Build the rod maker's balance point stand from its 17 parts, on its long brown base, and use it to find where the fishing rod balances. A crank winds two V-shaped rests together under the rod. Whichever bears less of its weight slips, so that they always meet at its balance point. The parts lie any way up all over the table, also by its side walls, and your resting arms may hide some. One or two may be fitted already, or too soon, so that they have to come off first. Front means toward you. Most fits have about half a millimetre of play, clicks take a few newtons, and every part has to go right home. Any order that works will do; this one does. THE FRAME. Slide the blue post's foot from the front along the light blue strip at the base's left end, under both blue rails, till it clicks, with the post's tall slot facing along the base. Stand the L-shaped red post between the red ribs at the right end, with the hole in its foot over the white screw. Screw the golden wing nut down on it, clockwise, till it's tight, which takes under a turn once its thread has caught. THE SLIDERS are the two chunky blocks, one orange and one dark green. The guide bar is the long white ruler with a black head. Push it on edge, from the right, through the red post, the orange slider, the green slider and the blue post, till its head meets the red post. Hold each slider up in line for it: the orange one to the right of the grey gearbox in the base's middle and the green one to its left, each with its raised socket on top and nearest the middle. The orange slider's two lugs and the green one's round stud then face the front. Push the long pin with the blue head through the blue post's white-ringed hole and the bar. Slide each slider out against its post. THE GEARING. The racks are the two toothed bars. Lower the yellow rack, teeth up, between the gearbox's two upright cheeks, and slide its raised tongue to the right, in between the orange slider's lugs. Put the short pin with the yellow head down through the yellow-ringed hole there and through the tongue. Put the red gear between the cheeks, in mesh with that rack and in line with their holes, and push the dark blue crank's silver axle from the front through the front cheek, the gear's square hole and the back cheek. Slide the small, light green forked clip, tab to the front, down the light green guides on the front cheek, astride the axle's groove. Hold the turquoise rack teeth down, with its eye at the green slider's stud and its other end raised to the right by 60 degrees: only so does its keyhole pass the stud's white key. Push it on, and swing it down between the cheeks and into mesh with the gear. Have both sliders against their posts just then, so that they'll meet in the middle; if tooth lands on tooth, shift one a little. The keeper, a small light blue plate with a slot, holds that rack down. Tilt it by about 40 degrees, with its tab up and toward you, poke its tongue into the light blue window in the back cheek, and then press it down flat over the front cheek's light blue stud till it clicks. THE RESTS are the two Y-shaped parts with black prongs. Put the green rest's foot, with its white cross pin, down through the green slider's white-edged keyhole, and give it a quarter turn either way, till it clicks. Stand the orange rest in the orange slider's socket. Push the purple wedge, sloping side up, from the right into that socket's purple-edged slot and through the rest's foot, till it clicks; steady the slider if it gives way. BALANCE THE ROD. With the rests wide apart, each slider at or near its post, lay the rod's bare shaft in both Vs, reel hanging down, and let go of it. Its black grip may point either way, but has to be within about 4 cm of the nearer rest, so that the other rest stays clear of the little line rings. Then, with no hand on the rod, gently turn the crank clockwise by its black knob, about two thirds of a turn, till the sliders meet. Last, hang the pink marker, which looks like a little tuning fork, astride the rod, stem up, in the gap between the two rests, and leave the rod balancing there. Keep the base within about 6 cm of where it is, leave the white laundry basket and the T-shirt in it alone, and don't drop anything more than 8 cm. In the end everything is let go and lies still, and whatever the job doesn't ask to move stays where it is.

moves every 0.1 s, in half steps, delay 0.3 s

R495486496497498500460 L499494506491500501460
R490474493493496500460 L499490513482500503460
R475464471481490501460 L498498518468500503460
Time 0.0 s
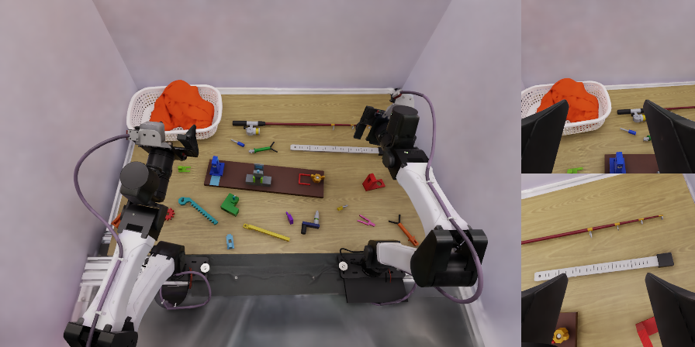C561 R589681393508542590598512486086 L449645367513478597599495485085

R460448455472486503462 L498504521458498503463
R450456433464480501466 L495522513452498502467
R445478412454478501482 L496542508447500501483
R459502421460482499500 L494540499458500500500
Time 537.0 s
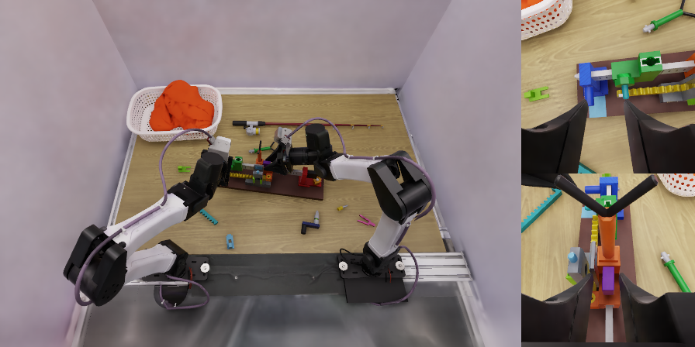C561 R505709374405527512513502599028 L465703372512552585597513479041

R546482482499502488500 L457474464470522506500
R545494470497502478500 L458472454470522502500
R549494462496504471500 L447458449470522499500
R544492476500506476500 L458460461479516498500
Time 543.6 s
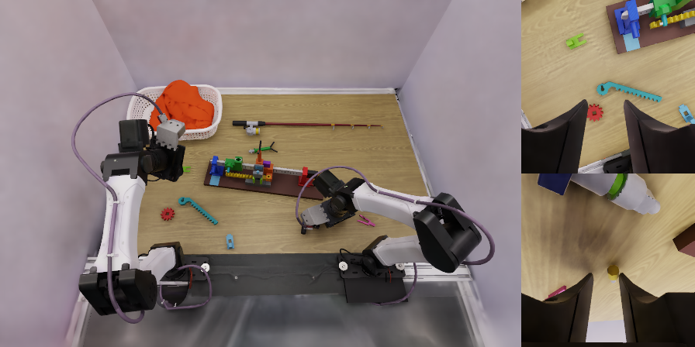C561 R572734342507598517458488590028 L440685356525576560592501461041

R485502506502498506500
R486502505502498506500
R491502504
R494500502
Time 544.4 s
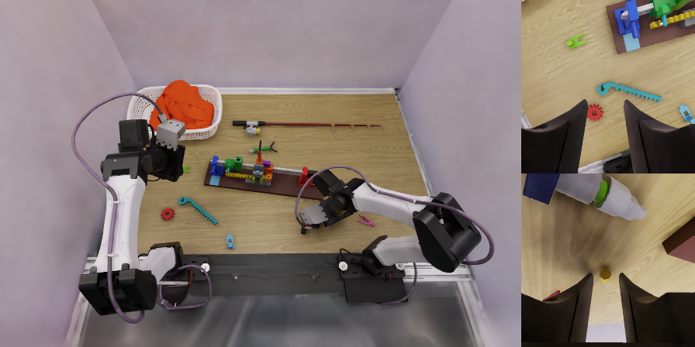C561 R570734344503598518458485589028 L440685356525576560592501461041

R502500499500500500471
R502500499500500500471
R502500499500500500482
R500500500500500500489
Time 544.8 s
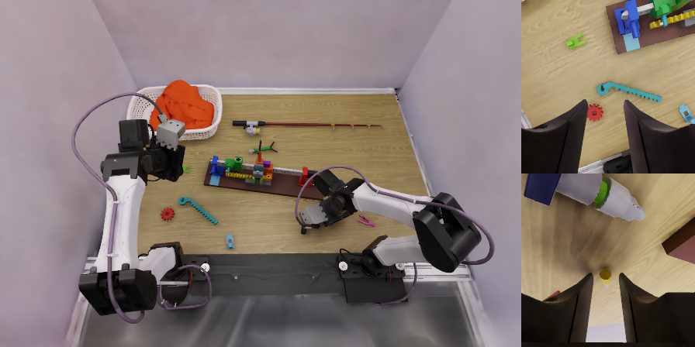C561 R570734344503598518458485589018 L440685356525576560592501461041

R500500500500500500489
R500500500500500500489
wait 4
R500492500
R500484500
R502476499
R500468500
R498472501
R496476505
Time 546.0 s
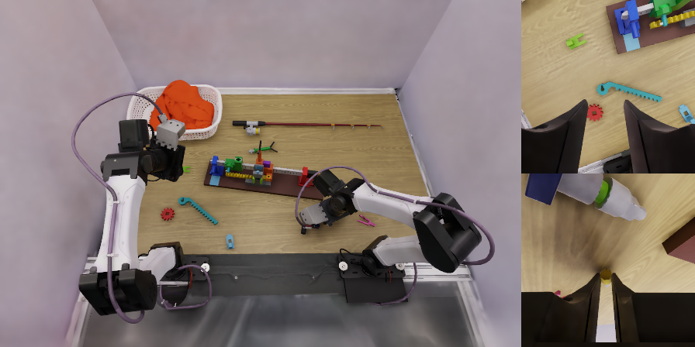C561 R570734343503598518458485589012 L440685356525576560592501461041

R496484505
R496486505
R495486506
R494484509
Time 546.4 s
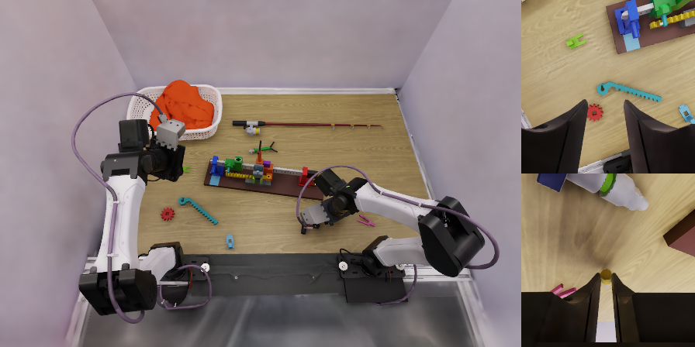C561 R571732343504598518458486590012 L440685356525576560592501461041

R496486508
R496490505
hold
hold
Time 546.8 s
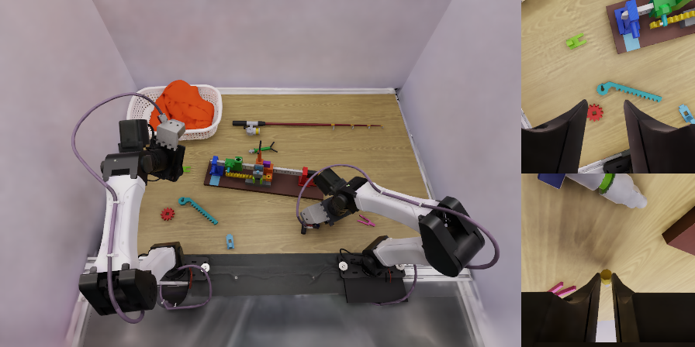C561 R570731343504598518458485589012 L440685356525576560592501461041

hold
hold
hold
R495484506 L505498504496496498500
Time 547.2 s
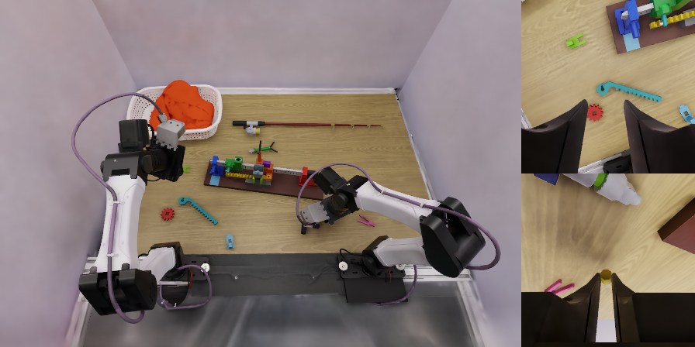C561 R570730343503598518458485589012 L440685356525576560592501461041

R491470511503498500490 L510494507493492497500
R479448525510496503490 L521514512486482498500
R472438533513494505490 L533536511482476498500
R470440531513492505490 L531550510482472498500
R464440533518492504490 L527562510483466500500
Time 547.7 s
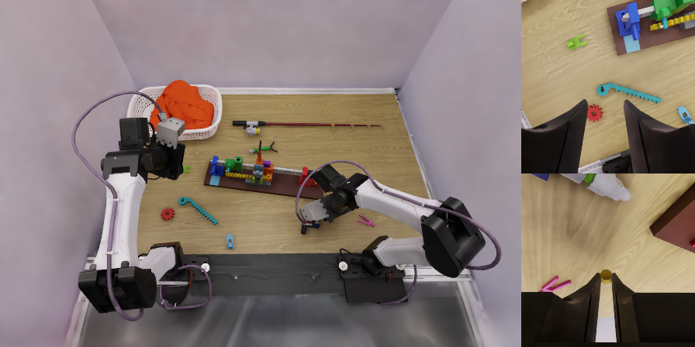C561 R569727345502598519458484589012 L440684358524577559593500463041

R462440532521492505490 L523576508484462502500
R458436537526494506490 L529584506485460503500
R469450532523496505490 L519568506490466503500
R467446533526500509490 L519568506495464503500
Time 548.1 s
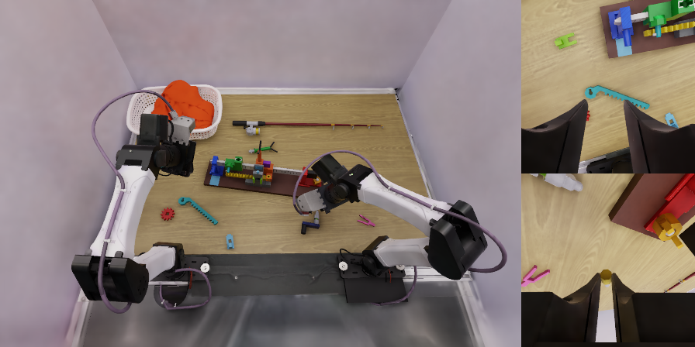C561 R562717351496596528456473586012 L447690360518582555596497472041

R461442535528504512490 L522572504498462504500
R453432541533506516490 L527580500499460506500
R446422541539512524490 L534588496501462504500
R445418539541518530490 L529586496505458504500
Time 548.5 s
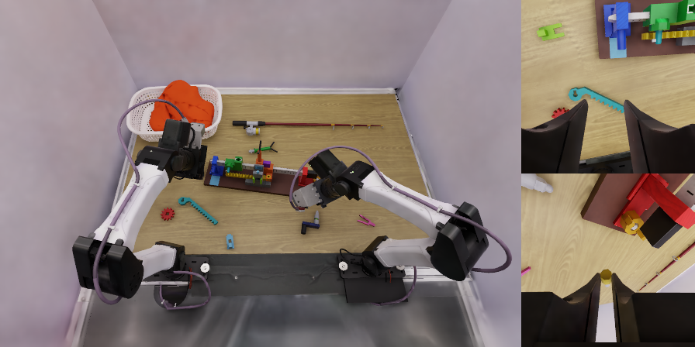C561 R558709355491593536455464582012 L453699360510584553599497485041

R456432534534518527490 L516566498507464503500
R454428532533524533490 L507554503507470503500
R455426530534528537490 L498544504507474503500
R451422525534532544490 L494534502505482504500
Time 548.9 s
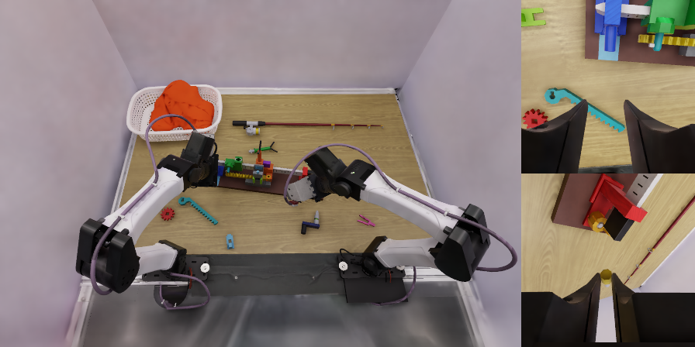C561 R550700359484586549461449577012 L460712358503585552600499497041

R449418522534534552490 L489528495502486506500
R457422519532538556490 L488520494501492504500
R460428516529540558490 L487518492499492506500
R462434512525542559490 L487520489499494506500
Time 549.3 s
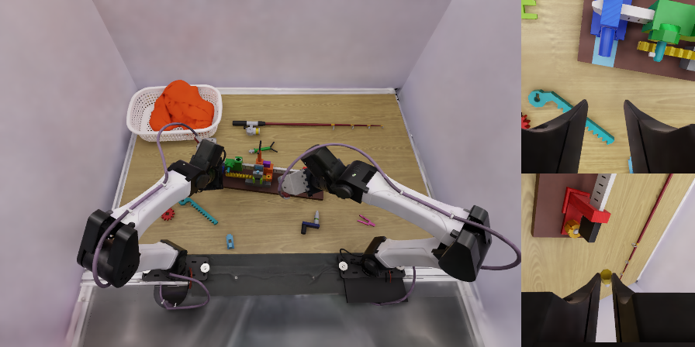C561 R545692360478577560476436574012 L462715360499583555600498505041

R464438511521542561490 L486520488497494507500
R464442508520542562490 L487518489497496507500
R466446507516542564490 L491508494
R466450507516542567490 L496502498
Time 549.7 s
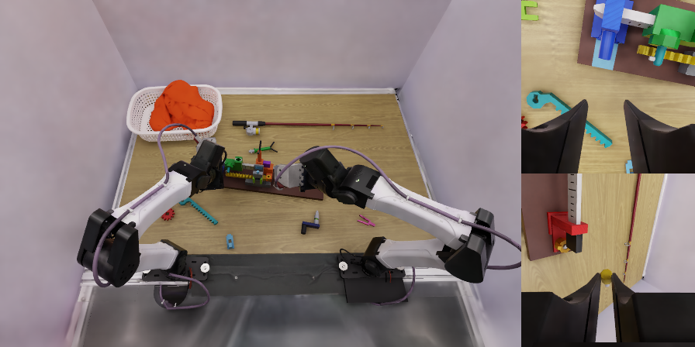C561 R540686360473568568498429570012 L461716360498583556600498507041

R467454506513542567490
R467460506512540568490
R468468503510540566490
R467474506509540567490
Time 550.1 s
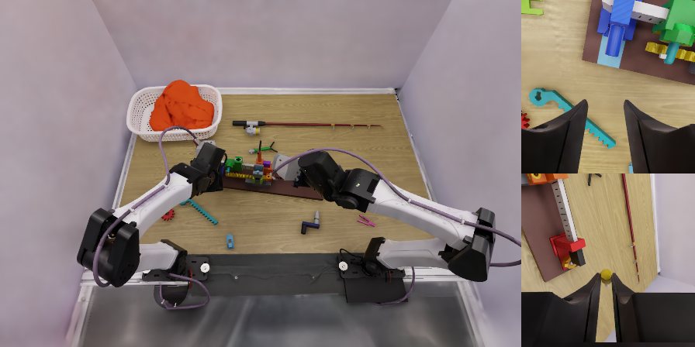C561 R536682359469557576529429565012 L460717359495583556600500509041

R468482503508540566490
R469494505505540565490
R467500506504538564490
R464506508502538565490
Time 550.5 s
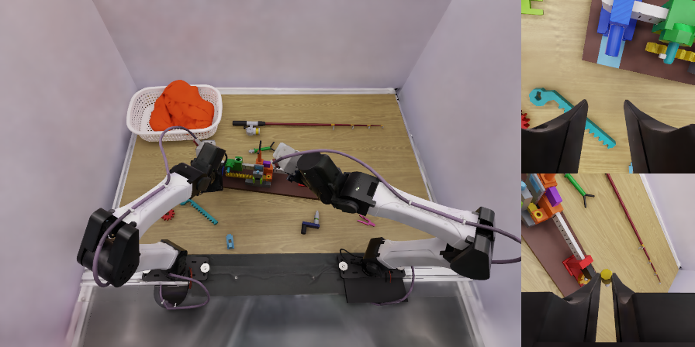C561 R532678359468548582555439557012 L460717359495583556600500508041

R461512511502538565490
R455520512502538565490
R452524515502538565490
R446534521502538565490
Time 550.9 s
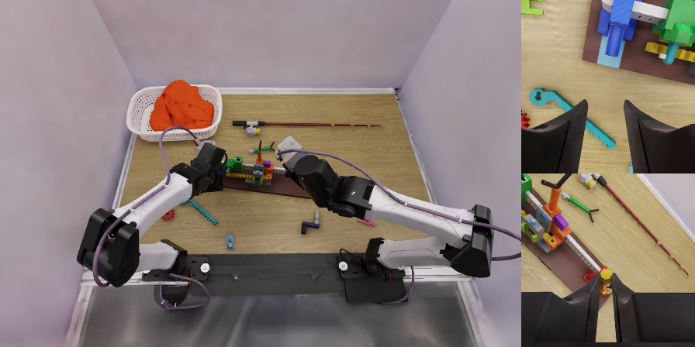C561 R527679358469541586576456548012 L460717359495583556600501508041

R444540525504538564490
R443552531505536558490
R446558534508532553490
R451556535509530547490
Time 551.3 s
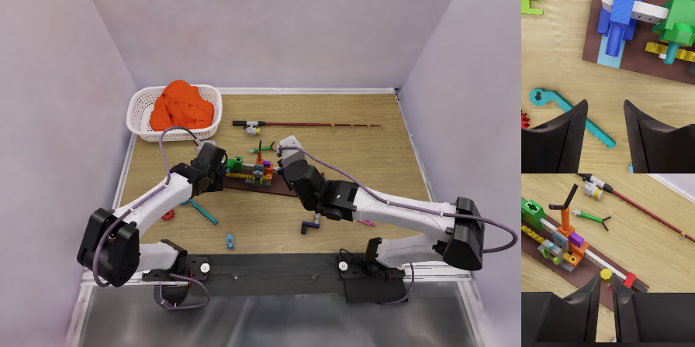C561 R520686360473537589590477537012 L460717359495583556600501508041

R462550532512524538490
R469538529513520532490
R479530525513516525490
R486524522512516521490
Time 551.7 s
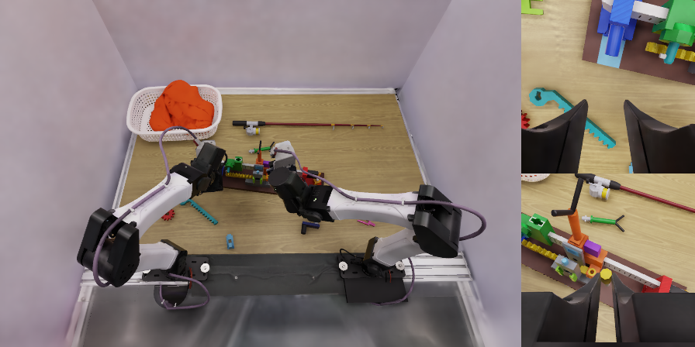C561 R513698365478534592596490526012 L460717359495583556600501508041

R492520520510514517490
R499516516509514516490
R504516512508512511490
R505516511507512510490
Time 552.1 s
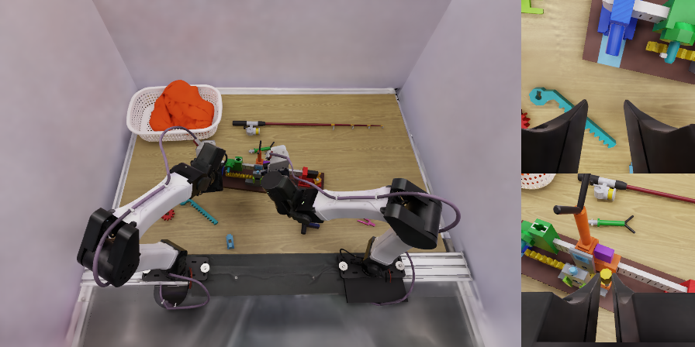C561 R509703367479530593597495524012 L460717359495583555600501508041

R508518511507510507490
R510522510507510507490
R510522510506510505490
R511518509506510505490
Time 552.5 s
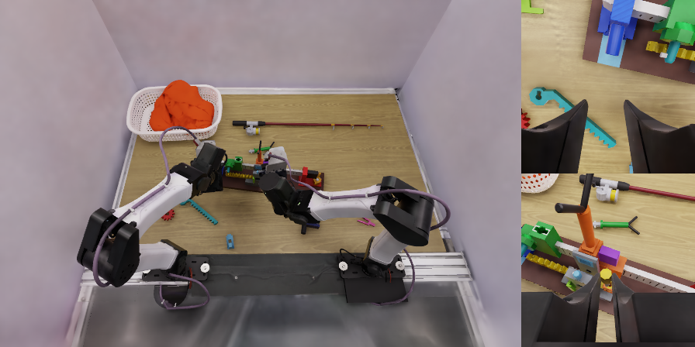C561 R507705368479529594597497523012 L460717359495583555600501508041

R511512509506510505490
R513506508506510505490
R515504507506510505490
R516506506505510504490
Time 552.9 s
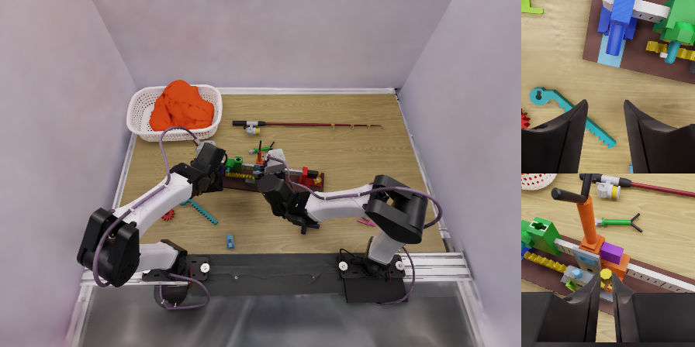C561 R506708368479528594597497523012 L460717359495583555600501508041

R516506506505510504490
R516506506505510504490
R513506505504508502490
R508502504504506502490
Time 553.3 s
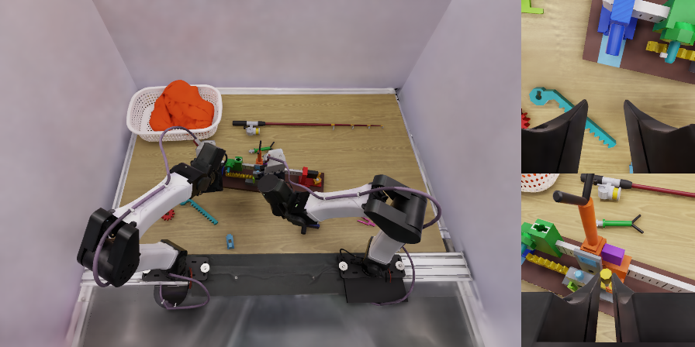C561 R506707369479527594598498522012 L460717359495583555600501508041

R505496504
R501496502
hold
hold
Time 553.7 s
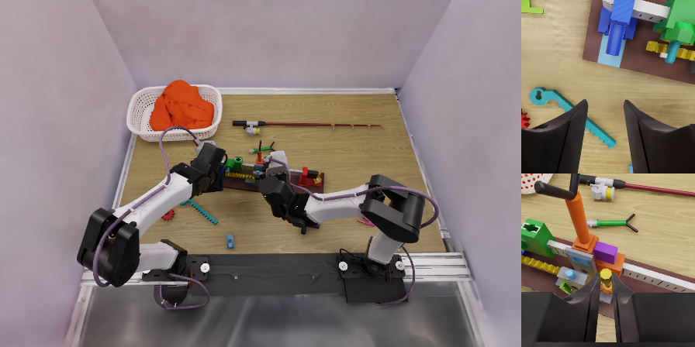C561 R508708369483525595598498518012 L460717359495583555600501508041

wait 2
R500506500
R502512499500500500490
R503516500
R503518500
R500514500
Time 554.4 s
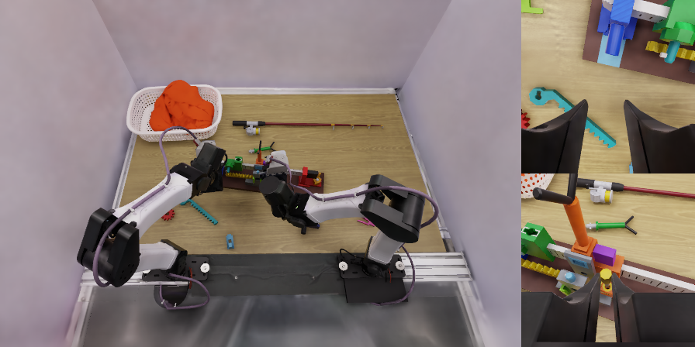C561 R508708369483525595598499518012 L460717359495583555600501508041

R498510501
R498510501
R498512501
R500510500
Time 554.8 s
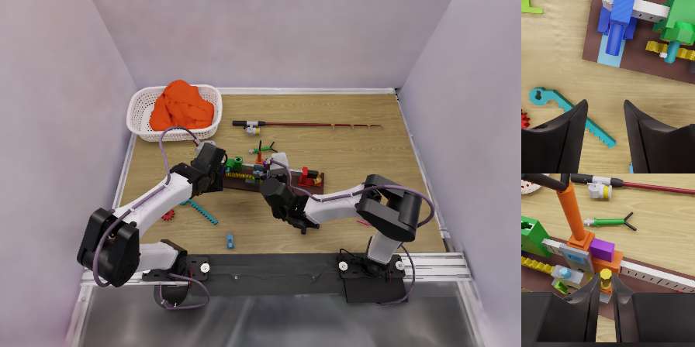C561 R509711369483525595598498518012 L460717359495583555600501508041

R500506500
R500504500
R500504500
R500504500
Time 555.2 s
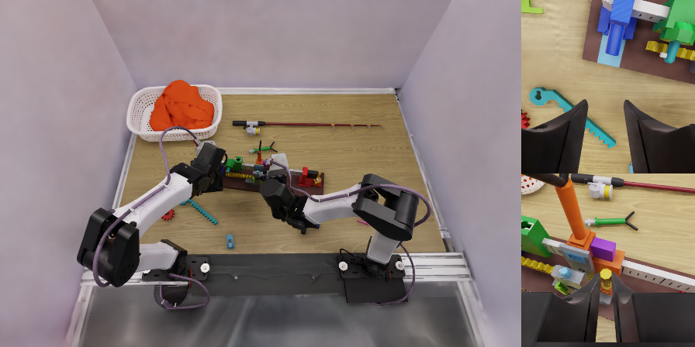C561 R508711369483524596598499518012 L460717359495583555600501508041

R500504500
R502504499
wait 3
R502506499500498500490
R502510499500494500490
R502512499500492500490
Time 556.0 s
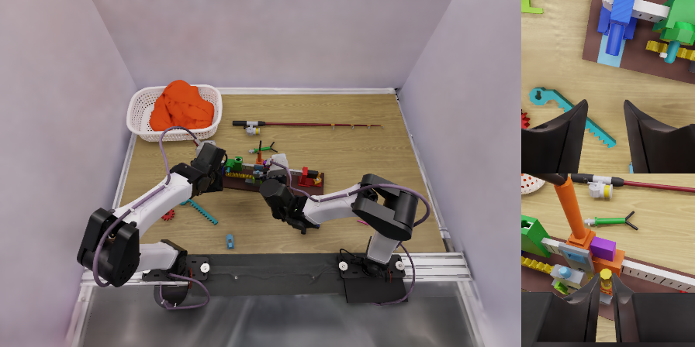C561 R508712369483524596598499518012 L460717359495583555600501508041

R497514500500490500490
R496516498500488497490
R496520498499488496490
R496522498498486494490
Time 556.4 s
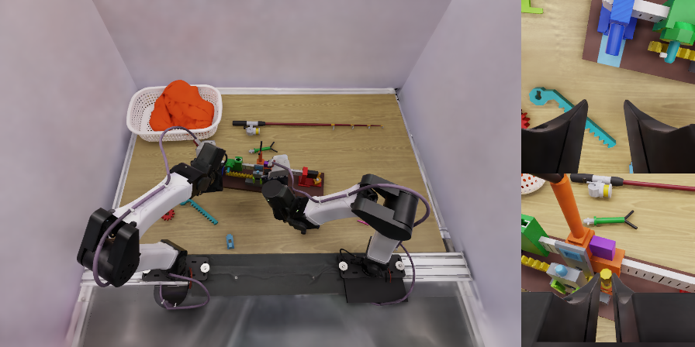C561 R509712369482523596598501518012 L460717359495583555600501508041

R496526498495484493490
R496530498494484492490
R496534498494484492490
R498536497493484490490
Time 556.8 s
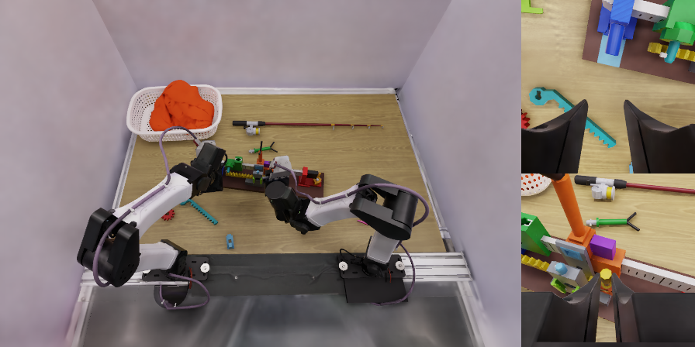C561 R509713369479521595598502521012 L460717359495583555600501508041

R499540498492484489490
R500544497491482487490
R502546496490482485490
R502546496490484485490
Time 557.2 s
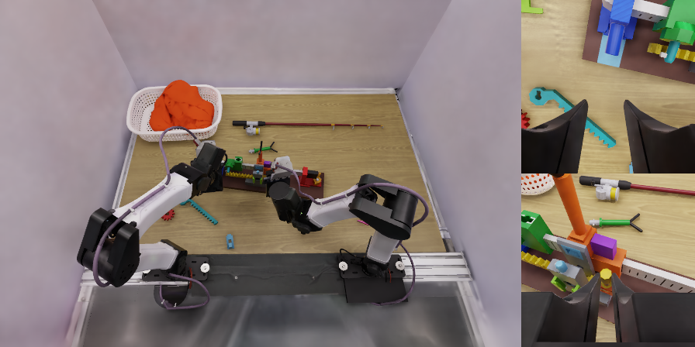C561 R509713369475520595597502525012 L460717359495583555600501508041

R502544496490488485490
R501536494492490486490
R501530494494492487490
R501530494492492489490
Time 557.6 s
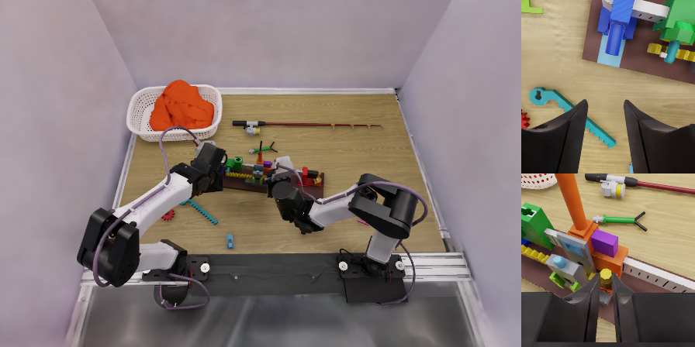C561 R509715369471522593595502530012 L460717359495583555600501508041

R501530494493494490490
R503522493494494492490
R503518493495496493490
R504516495495496493490
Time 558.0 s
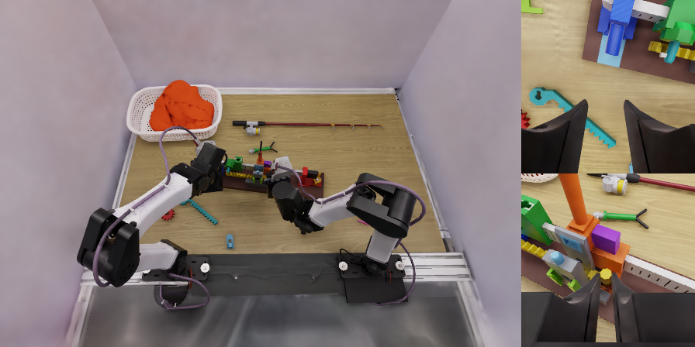C561 R509717369469523592595500531011 L460717359495583555600501508041

R504516495495498493490
R504516495495498493490
R504516495495498493490
R504516495495498493490
R504516495495498493490
R504516495495498493490
R504516495495498493490
R504516495495498493490
R511514495497500495490
R517512496
R530512494
R543512491498500494490
R555512491497502492490
R561512489497504492490
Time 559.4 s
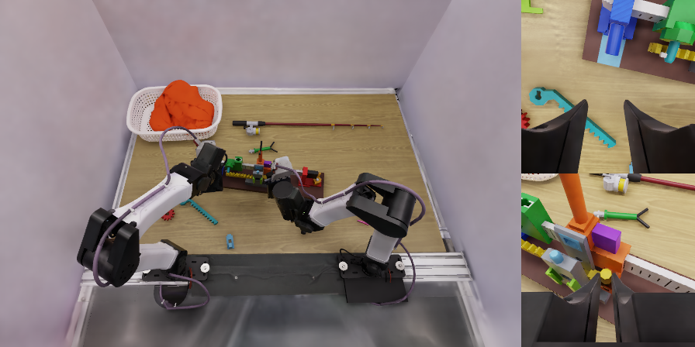C561 R509717369468523592594501533011 L460717359495583555600501508041

R562512490497504492490
R562512490497504492490
R561512489497504492490
R561512489498504494490
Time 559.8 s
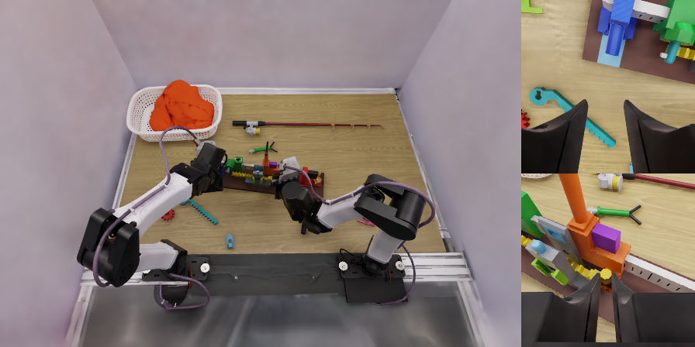C561 R516717368467523591594501534011 L460717359495583555600501508041

R561512489498506494490
R557512491498504494490
R544512493498504494490
R540512494498504494490
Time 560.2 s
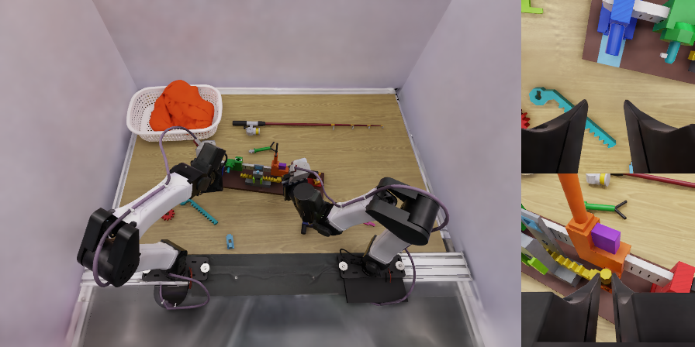C561 R524717367467523592594501533011 L460717359495583555600501508041

R537512493497504492490
R539512492497506492490
R534512493497506492490
R531512495497506492490
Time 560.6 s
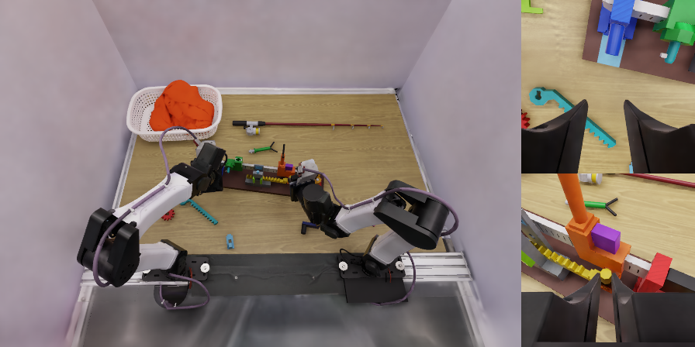C561 R528717367467523591594501534011 L460717359495583555600501508041

R531514495497506492490
R529514496497506492490
R531514495497508492490
R534516496496508491490
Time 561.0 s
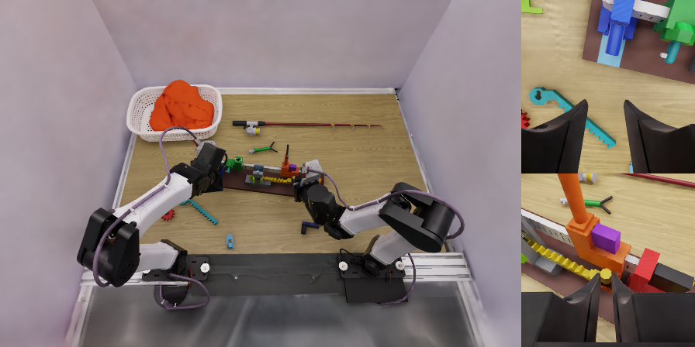C561 R531717366467523592594500534011 L460717359495583555600501508041

R533516494496508491490
R529516496496508491490
R525516497496508491490
R522516497497508492490
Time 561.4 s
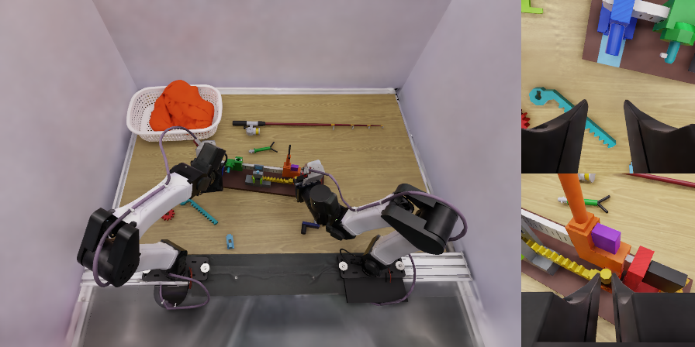C561 R532717366467523592594500534011 L460717359495583555600501508041

R522516497497508492490
R522516497497508492490
R520516498497508492490
R519514499497508492490
R516512498495506493490
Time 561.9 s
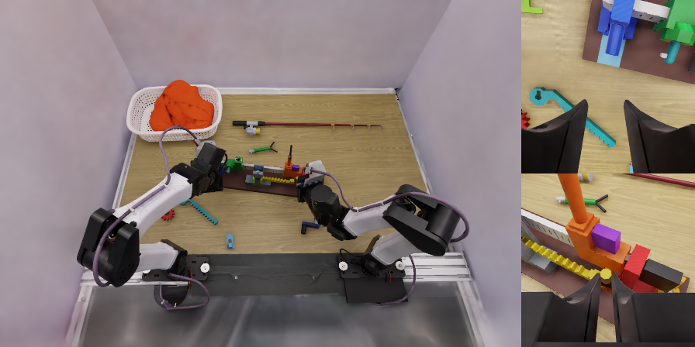C561 R533717366467523592594500533011 L460717359495583555600501508041

R514512500497506495490
R513512498497506495490
R512512499497504495490
R512512499498504494490
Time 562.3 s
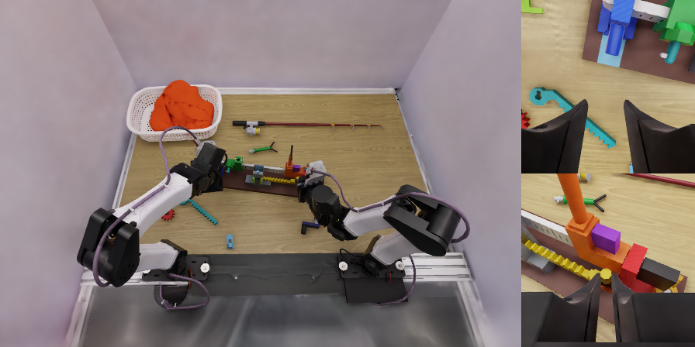C561 R534717366468523592595500533011 L460717359495583555600501508041

R512512499498504494490
R512510499498504494490
R512510499497504495490
R512512499497504495490
R512512499497504495490
R512512499498504494490
R512512499498504494490
R512510499497504495490
R504506499498502497514 L500500500500500500520
R500500500500500500507 L500500500500500500520
R500500500500500500505 L488490501494496499514
R493496500 L476482500490492500500
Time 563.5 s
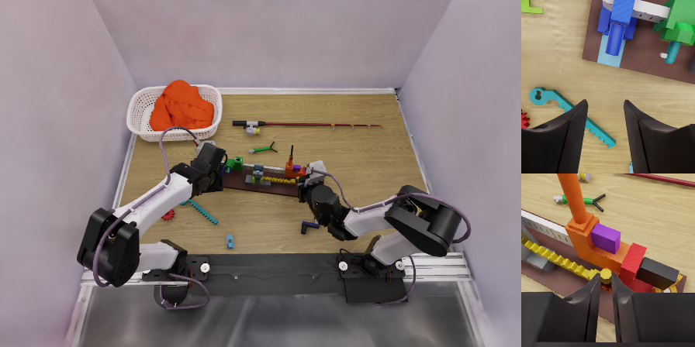C561 R534717366468523592595500532012 L460717359495583555600501508044

R493496500 L450482499478482501500
R493496500 L427484498470474499500
R496488488 L415496487462470498500
R497478475 L414506473456470497500
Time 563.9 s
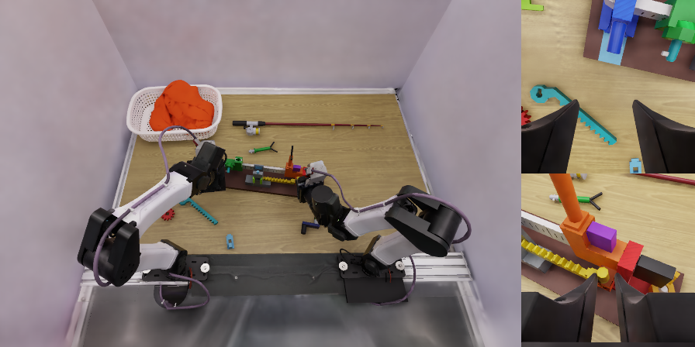C561 R535717366470524592595500531019 L458716359494585552599500511061

R510458473497496492500 L421510461454472494500
R522436479495498486500 L425508457456472490500
R512398514496494491500 L433506454458472486500
R509382543494490492500 L439504452460472485500
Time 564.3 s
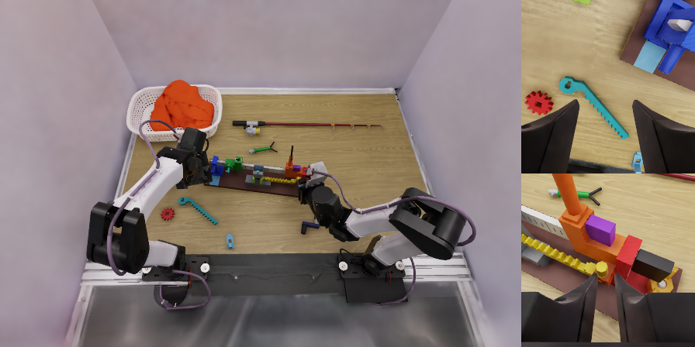C561 R539721362474532591595493530018 L445716359486593535595503530061

R495400548495488496500 L461500462468482486500
R499414540489482495500 L468500462472482485500
R500418534488476496500 L471498462473482483500
R495402541491476504500 L470496465476480483500
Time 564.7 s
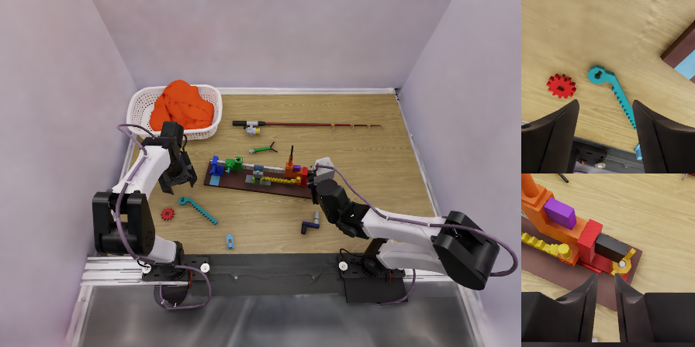C561 R549714363483541590595482526018 L435717355487598517589504545061

R502384545494476512500 L470496465476480483500
R503386535493474515500 L474498464477482482500
R510384532492472516500 L475496461476480480500
R489394533502474520500 L482496468481486484500
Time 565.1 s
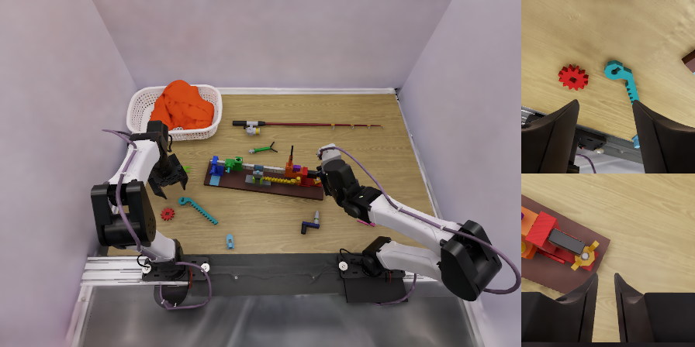C561 R559713365492559580592474529018 L429717352492600506584504555061

R487394524505472524500 L485496469483486483500
R492394516503472525500 L490496468482484481500
R506382515503474528500 L484496467479480478500
R495380528514478527500 L486496470482484481500
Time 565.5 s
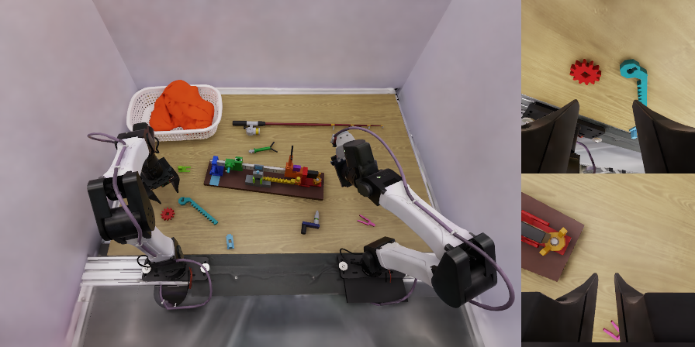C561 R570707365494572569591476533018 L425718349498600497578503563061

R485388523517476527500 L494500470484486482500
R477400516517476527500 L498500470486486480500
R481396521521478529500 L496502471486486480500
R484394529525482529500 L496504471486486480500
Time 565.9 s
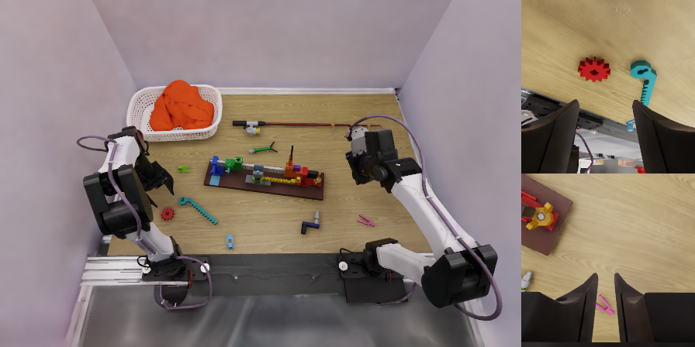C561 R578701360491582557592485537018 L421719346506599490571503571061

R476400535529482526500 L500504473487490482500
R470406541532480524500 L504500478491492484500
R469412546535482522500 L507502478491494487500
R470416548538484522500 L508506477492496489500
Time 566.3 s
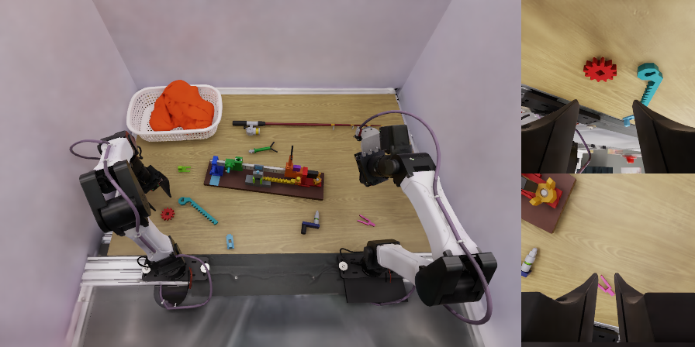C561 R582697355486586549592493538018 L419721344513598487565502576061

R473418551538484522500 L510510476492496489500
R474414553539486521500 L510514476492496489500
R475412555541486520500 L509520474492496489500
R473412559543486519500 L509518479492496489500
